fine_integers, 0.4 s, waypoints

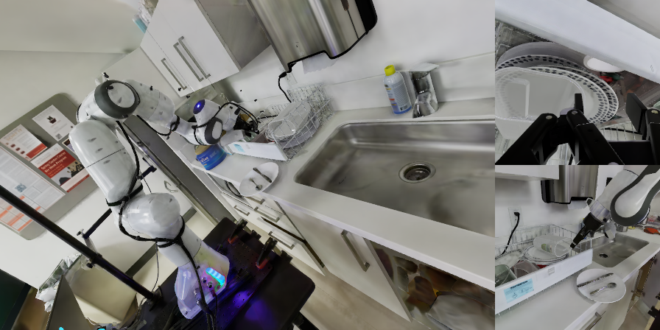R 577 278 196, 50 25 -83, -46 89 -1, 48. Camera 82 -744 615, 31 85 -43, 66 -51 -55
57744,27806,19582,-6129,24850,1781,4767

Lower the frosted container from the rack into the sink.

64043,30686,17961,-3089,24675,1057,4801
